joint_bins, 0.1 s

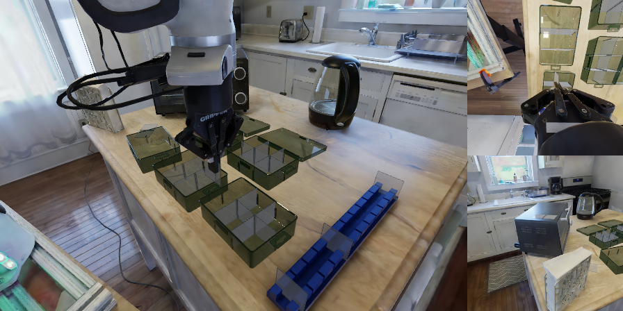R joints -52 -6 3 -145 2 138 57, 298 -333 129, 0 1 -100, 96 -28 0, 2. Camera 9 -560 384, 71 45 -54, 52 -85 -4

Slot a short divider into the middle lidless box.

130 127 130 126 128 129 131 1
